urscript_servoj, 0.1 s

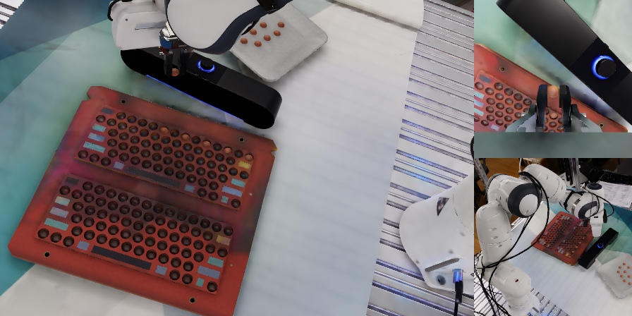R joints 3 18 -11 -127 7 144 85, 546 -75 99, 0 2 -100, -80 -60 -2, 14. Camera 385 415 733, 1 -50 -87, -93 -31 18
servoj([0.0601, 0.3085, -0.1993, -2.2178, 0.1240, 2.5125, 1.4770])
rq_move(210)

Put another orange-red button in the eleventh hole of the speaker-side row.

servoj([0.1362, 0.3107, -0.1945, -2.2095, 0.0885, 2.5098, 1.6487])
rq_move(227)
